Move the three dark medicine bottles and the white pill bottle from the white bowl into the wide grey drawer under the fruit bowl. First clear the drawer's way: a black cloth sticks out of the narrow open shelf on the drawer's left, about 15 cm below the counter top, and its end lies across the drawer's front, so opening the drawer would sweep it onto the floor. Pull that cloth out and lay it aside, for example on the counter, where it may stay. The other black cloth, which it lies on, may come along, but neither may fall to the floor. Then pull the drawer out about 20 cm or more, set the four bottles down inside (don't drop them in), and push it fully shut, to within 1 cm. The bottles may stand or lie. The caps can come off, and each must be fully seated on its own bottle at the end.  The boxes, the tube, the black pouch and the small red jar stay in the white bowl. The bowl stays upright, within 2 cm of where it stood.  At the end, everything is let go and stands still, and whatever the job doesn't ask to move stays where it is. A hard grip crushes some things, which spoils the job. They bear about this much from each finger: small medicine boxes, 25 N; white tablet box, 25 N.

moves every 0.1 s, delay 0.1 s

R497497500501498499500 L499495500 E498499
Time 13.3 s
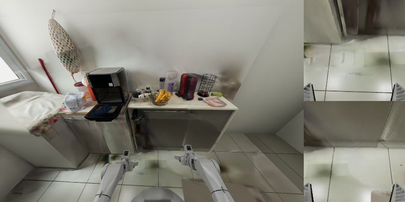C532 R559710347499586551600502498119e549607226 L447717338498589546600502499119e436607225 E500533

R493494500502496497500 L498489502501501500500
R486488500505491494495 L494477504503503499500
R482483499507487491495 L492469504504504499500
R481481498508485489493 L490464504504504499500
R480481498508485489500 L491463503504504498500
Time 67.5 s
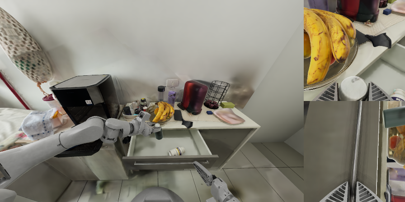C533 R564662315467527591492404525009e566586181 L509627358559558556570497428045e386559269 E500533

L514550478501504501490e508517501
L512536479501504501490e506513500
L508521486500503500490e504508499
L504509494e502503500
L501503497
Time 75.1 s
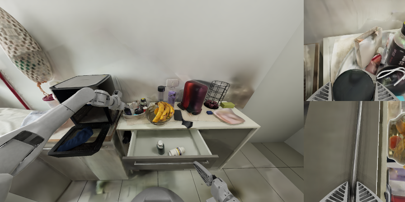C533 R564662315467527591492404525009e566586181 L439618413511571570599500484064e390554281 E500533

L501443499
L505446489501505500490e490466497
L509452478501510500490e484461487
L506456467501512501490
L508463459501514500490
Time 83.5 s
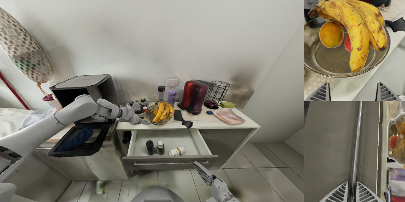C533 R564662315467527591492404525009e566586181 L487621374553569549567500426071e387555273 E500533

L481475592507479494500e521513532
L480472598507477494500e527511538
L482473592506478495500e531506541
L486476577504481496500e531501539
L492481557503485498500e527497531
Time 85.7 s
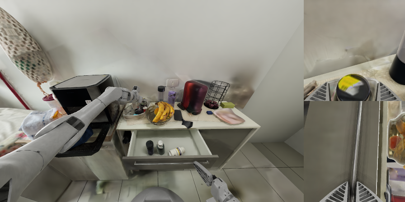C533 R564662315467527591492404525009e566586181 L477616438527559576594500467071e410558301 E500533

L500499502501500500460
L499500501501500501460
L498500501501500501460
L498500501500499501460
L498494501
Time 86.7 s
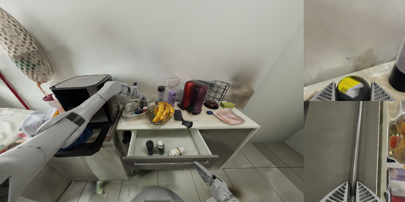C533 R564662315467527591492404525009e566586181 L476603439526559576595500468053e411554303 E500533

L502445496
L503447491
L503464488
L503478487e490489496
L503491491e491491496
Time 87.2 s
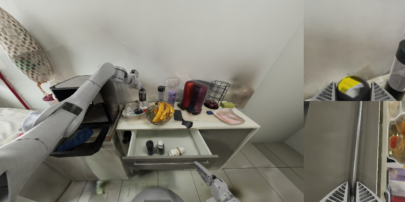C533 R564662315467527591492404525009e566586181 L477584435526559576595500468053e410548305 E500533

L496493500
L498495501
L500497500
L501498499
hold
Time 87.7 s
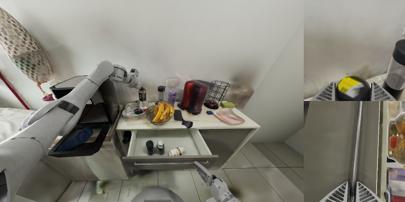C533 R564662315467527591492404525009e566586181 L477582434526559576595500468053e408546304 E500533

hold
hold
hold
L499500498500501499490e496502496
L496503492500502496490e490509489
L490506484500503494490e481517479
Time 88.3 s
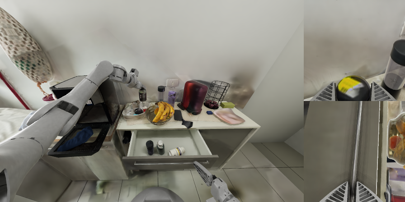C533 R564662315467527591492404525009e566586181 L478581433528558576594498466053e406547303 E500533

L484511474501504493490e474522469
L479512465501505493490e469524459
L476512456501507494490e467521451
L478511447502508497490e467516445
L483512438502510501490e469508442
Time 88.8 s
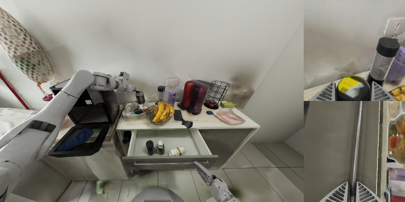C533 R564662315467527591492404525009e566586181 L469580414545549574588487455053e392555282 E500533

L493513429501513504490e472498443
L502515425500515507490e477490447
L511518424500516509490e481484453
L517521427498516510490e486480462
L519523435497515510490e491480472
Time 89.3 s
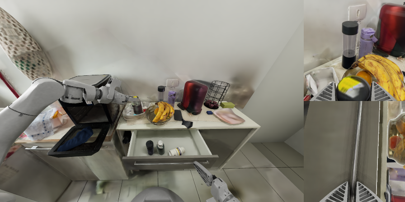C533 R564662315467527591492404525009e566586181 L472581382558551563575495435053e381553260 E500533

L516519449497512508490e494483481
L509514468498507505490e497489488
L502506487499503502490e499496494
L500503497
L498501501
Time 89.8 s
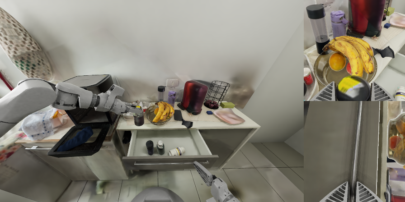C533 R564662315467527591492404525009e566586181 L478587363562558552565499424053e379546252 E500533

L497501502
L497501502
L497501501
hold
hold
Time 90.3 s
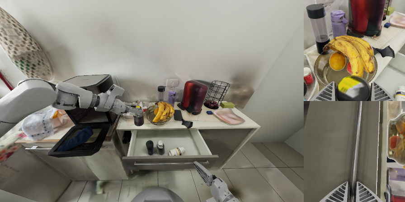C533 R564662315467527591492404525009e566586181 L478587363562559552565499424053e379547252 E500533

L499504502e500503498
L498517503501499499490e501509495
L499535503500498498490e502517488
L498552497499498497490e503522483
L497563489e503525476
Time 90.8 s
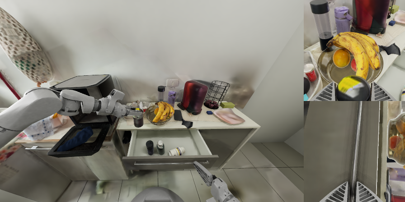C533 R564662315467527591492404525009e566586181 L476596366561557555567500425053e379551249 E500533

L496571478e504524470
L497571469498501500490e504520467
L498565463e504516468
L499552464498502500490e504511472
L500533473498502500490e503506482
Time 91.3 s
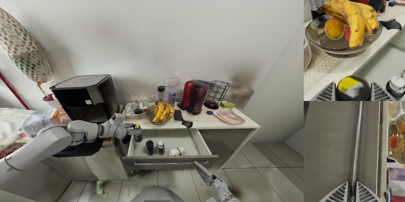C533 R564662315467527591492404525009e566586181 L473627355561558554566501425053e381560236 E500533

L501514487e501502493
L501503496
hold
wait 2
L501506500
L500512500
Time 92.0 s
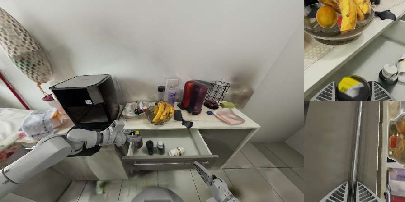C533 R564662315467527591492404525009e566586181 L473634350562558553565500424053e381562232 E500533

L500514500
L500513501
L500513501
L500513501
L500513501
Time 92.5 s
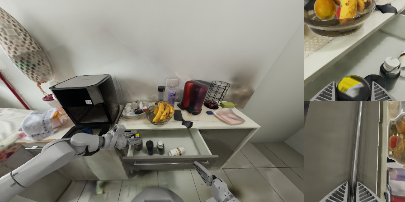C533 R564662315467527591492404525009e566586181 L473641350562559552565500424053e382564233 E500533

L500513501
L500507501
L500507501
L501511500
L501514500
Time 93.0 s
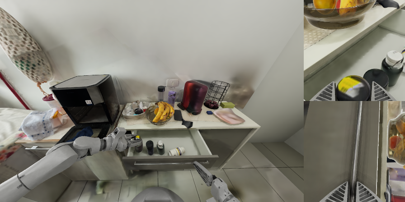C533 R564662315467527591492404525009e566586181 L473647350562559553565500424053e383566234 E500533

L501513501
L500513502
L500513502
L500513501
L501512501
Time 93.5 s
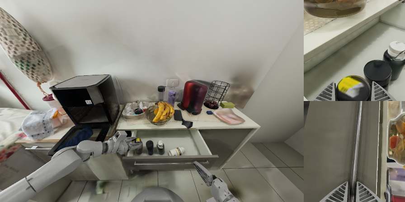C533 R564662315467527591492404525009e566586181 L473655350562559553565500424053e384569235 E500533

L501507501
L501501501500500500518
L501499500500500500518
L501500500500500500517
hold
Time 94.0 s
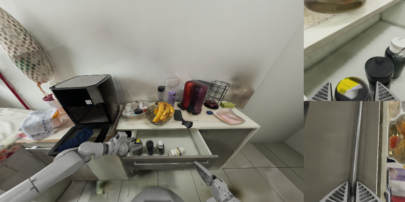C533 R564662315467527591492404525009e566586181 L472657350562558553565500424067e385570235 E500533

hold
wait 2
L500492499
L500483499
L499466499
L499455496
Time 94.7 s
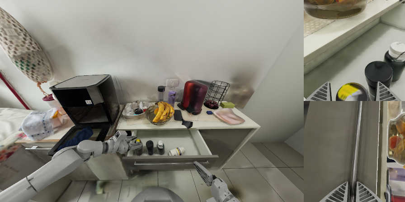C533 R564662315467527591492404525009e566586181 L472651351561558553565501424069e384568234 E500533

L498453490
L497456485
L498471484
L500483485
L500492491
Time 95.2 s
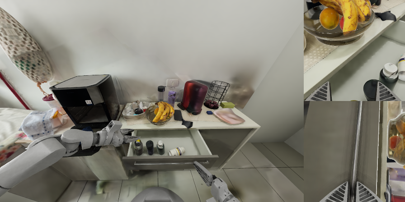C533 R564662315467527591492404525009e566586181 L470629348561558554565501424069e381559228 E500533

L502498495
L501500498
L501499499
L501499499
L501499499
hold
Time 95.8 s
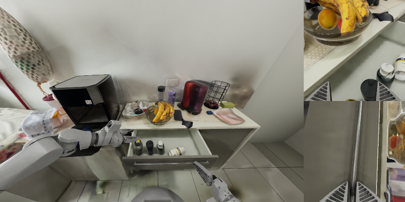C533 R564662315467527591492404525009e566586181 L470629347561559553565500424069e381558227 E500533

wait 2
R500500505
R500500511
R500500516
R500500517
R500500517
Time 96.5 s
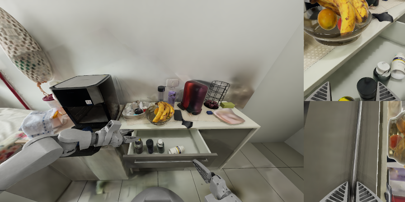C533 R564662319467527590492404525009e566588183 L470629346562559553565500424069e381558227 E500533

R500500517
R500500517
R500500516
R501500516
R501500516
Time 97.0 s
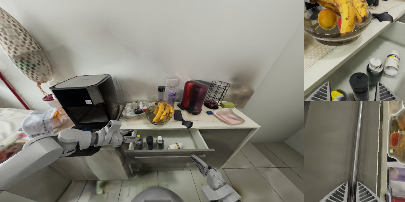C533 R564662326467527590491404525009e566591187 L470629346562559553565500424069e381558227 E500533

R500500517
R501500517
R501500517
R501500517
R501500518
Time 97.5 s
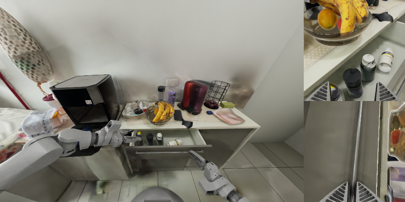C533 R564662333467527590491404525009e567595192 L470629346562559553565500424069e381558227 E500533

R501500516
R501500516
R501500517
R501499517
R501499517
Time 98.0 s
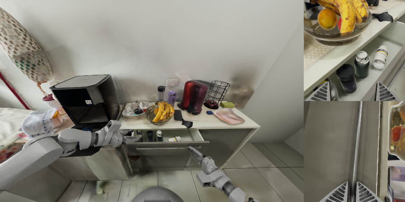C533 R563662341467527590491404525009e567598197 L470629346562559553565500424069e381558227 E500533

R501500517
R501500518
R501499518
R502499516
R502500516
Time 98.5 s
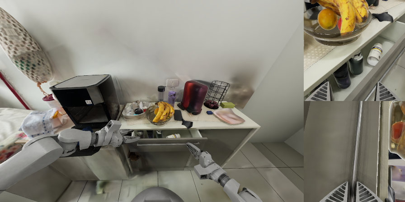C533 R563662348467527590491404525009e568601202 L470629346562559553565500424069e381558227 E500533

R501500517
R501499518
R502499518
R502499518
R502500517
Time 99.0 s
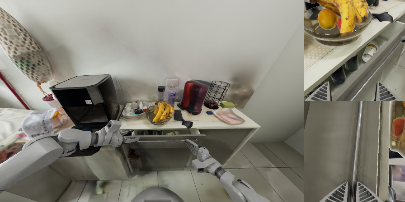C533 R563662355466527590491404525009e568604208 L470629346562559553565500424069e381558227 E500533

R502499517
R502499517
R502499517
R502499517
R502499517
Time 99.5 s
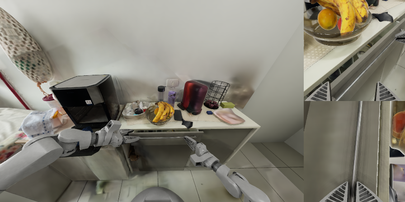C533 R563662363466527590491404525009e569606214 L470629346562559553565500424069e381558227 E500533

R502499518
R502499518
R502499518
R502499518
R502499517
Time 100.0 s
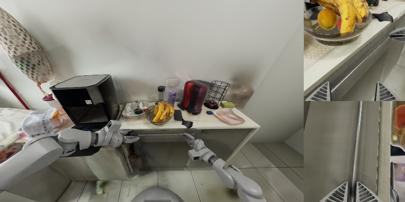C533 R563662370466527590491404525009e569607221 L470629346562559553565500424069e381558227 E500533

R502499513
R503499510
R503499507
R502499504
R502500503500500500523
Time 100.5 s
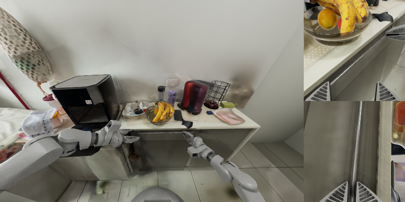C533 R563662374466527590491404525009e569608225 L470629346562559553565500424069e381558227 E500533

R503499502500500500523
R502499502500501500518
R501499502
R501499502
hold
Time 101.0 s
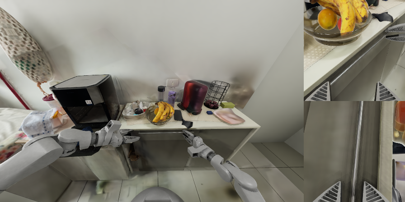C533 R564662374467527590491404526030e570608224 L470629346562559553565500424069e381558227 E500533

hold
R503494493
R505489485
R511482471
R514477460
R511483464
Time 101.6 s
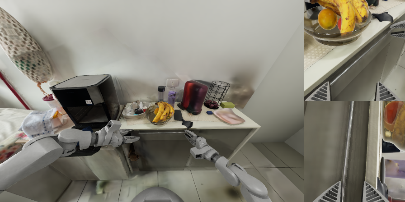C533 R567655368467526591492403525030e570607218 L470629346562559553565500424069e381558227 E500533

R507490472
R504496485
R502500493
R502501497
R502500498
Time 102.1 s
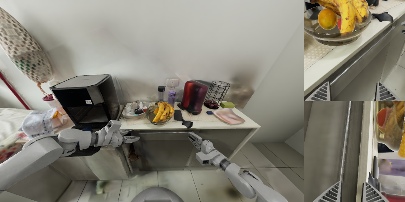C533 R569651360467527590492404525030e571604209 L470629346562559553565500424069e381558227 E500533

R502500499
R502500499
hold
hold
hold
hold
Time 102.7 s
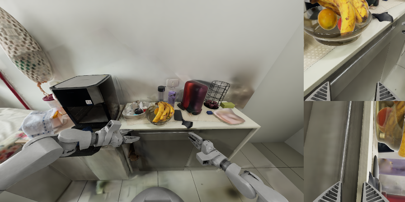C533 R569651359467527590491404526030e572604209 L470629346562559553565500424069e381558227 E500533

hold
hold
hold
hold
hold
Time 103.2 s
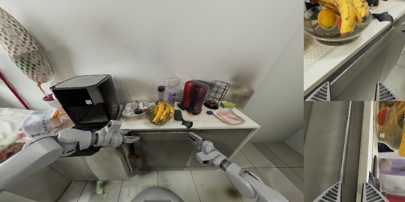C533 R569651359467527590491404526030e572604209 L470629346562559553565500424069e381558227 E500533

hold
hold
hold
hold
hold
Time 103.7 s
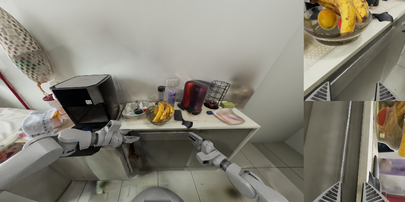C533 R569651359467527590491404526030e572604209 L470629346562559553565500424069e381558227 E500533

done
